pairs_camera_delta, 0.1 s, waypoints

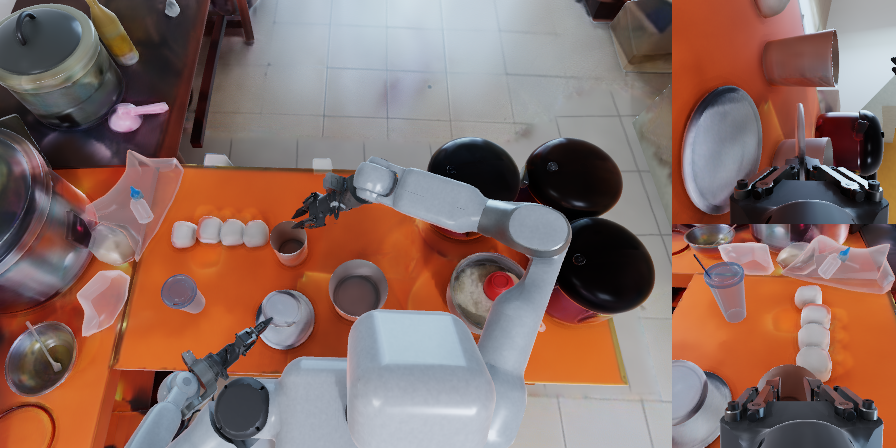R -114 -5 1145, -67 33 67, -4 -92 40, 29. L -183 268 1159, 66 -50 56, 23 -57 -79, 8. Camera 1290, 0 -40 -92

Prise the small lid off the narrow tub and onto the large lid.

R: position x=-1 y=+1 z=-1 rotation rx=+0.1 ry=+0.4 rz=-0.6 grip=+2 | L: position x=-7 y=+22 z=+28 rotation rx=-1.0 ry=-1.1 rz=-2.0 grip=-8
